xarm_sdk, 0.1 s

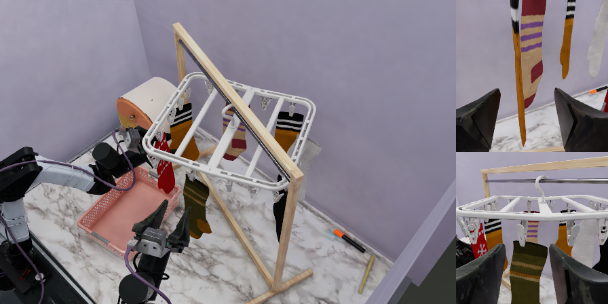R 265 -164 496, 80 35 48, 40 -92 0, 50. L 495 106 315, 84 -39 38, -42 -91 0, 63. Camera -86 -638 1371, 48 43 -76, 67 -74 0
right.set_servo_cartesian([264.6, -164.4, 496.1, 0.2, -61.3, -156.7])
right.set_gripper_position(477)
left.set_servo_cartesian([495.0, 106.2, 315.1, 0.4, -67.7, 154.5])
left.set_gripper_position(606)

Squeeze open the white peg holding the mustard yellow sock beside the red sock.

right.set_servo_cartesian([268.6, -163.3, 486.9, 0.3, -64.1, -161.0])
right.set_gripper_position(480)
left.set_servo_cartesian([509.3, 104.9, 309.8, 0.4, -68.7, 155.5])
left.set_gripper_position(598)
